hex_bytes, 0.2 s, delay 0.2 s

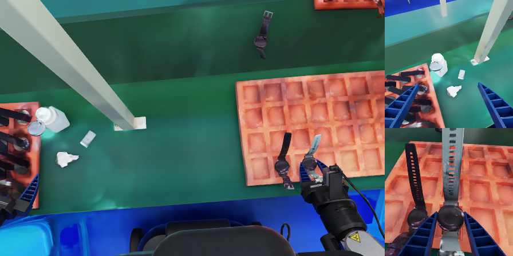R 346 976 65, -13 63 77, 98 0 17, 44. L -426 801 37, 24 56 79, 95 2 -30, 102. Camera 1040, 0 98 18, 100 0 0

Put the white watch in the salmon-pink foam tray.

7D97FA831800800800FFF800800800800800800000
